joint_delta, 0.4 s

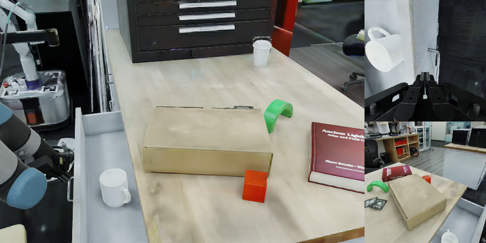R joints -141 -65 134 -185 -96 135, 338 411 -42, 41 19 -89, -91 17 -38, 1. Camera 336 -369 574, 36 77 -53, 91 -42 0

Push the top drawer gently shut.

R515582507381460496499
